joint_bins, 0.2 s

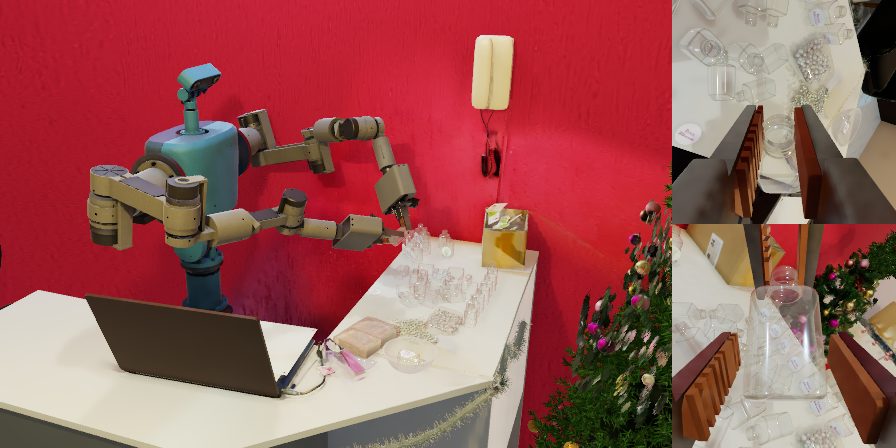R joints -7 73 -79 13 28 34, 588 -16 159, 79 57 -21, 56 -54 63, 40. L joints -16 107 -21 -105 63 -83, 606 23 176, 44 -46 -78, 55 -55 63, 13. Camera 1028 -1679 821, -32 88 -34, 94 34 0

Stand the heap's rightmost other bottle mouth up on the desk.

130 113 104 127 136 130 144 128 128 128 128 128 128 39
